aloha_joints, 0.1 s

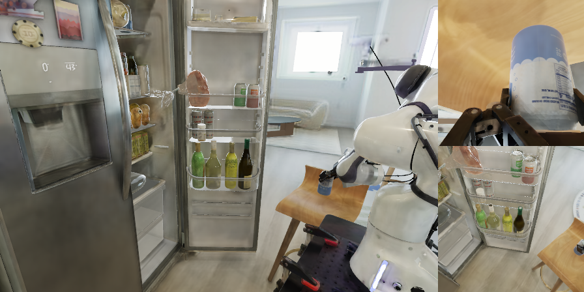R joints -103 57 24 -115 -42 200 -17, 271 -613 731, 52 -40 -75, 59 80 -1, 67. Camera 62 631 1266, 56 -77 -31, -80 -59 2
[-1.794, 0.998, 0.415, -2.001, -0.730, 3.499, -0.290, 0.76]

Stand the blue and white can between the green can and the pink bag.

[-1.760, 0.756, 0.433, -2.200, -0.652, 3.488, -0.205, 0.30]
